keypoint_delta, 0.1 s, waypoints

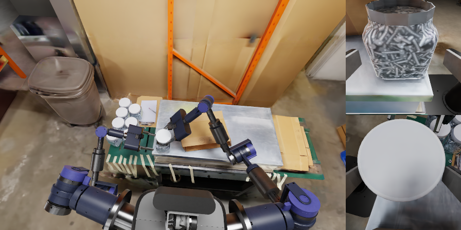R -14 1025 508, -58 81 -10, -19 -1 98, 88. L -108 1118 502, 94 34 -8, -8 -1 -100, 90. Camera 1360, 2 85 53, 100 -2 0

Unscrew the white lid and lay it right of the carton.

R501504499492501542509503462 L499497499499502501500497501
